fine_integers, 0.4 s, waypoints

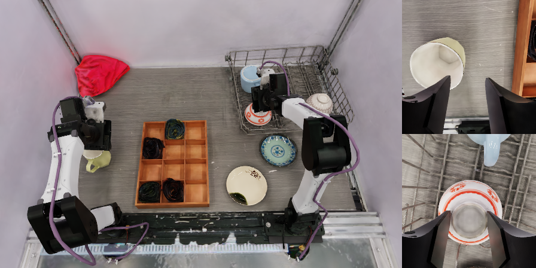R 467 -237 82, 68 19 -71, 26 -96 0, 47. L 257 357 152, 48 -1 -88, -6 -100 -2, 43. Camera -170 -5 965, 49 1 -87, -1 -100 -2
46701,-23705,8211,-27843,-3724,-11495,4710,25671,35666,15191,-30337,1013,-7801,4341

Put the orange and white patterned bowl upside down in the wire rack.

46415,-23721,8213,-27835,-3751,-11300,308,25675,35656,15195,-30359,1007,-7820,4356
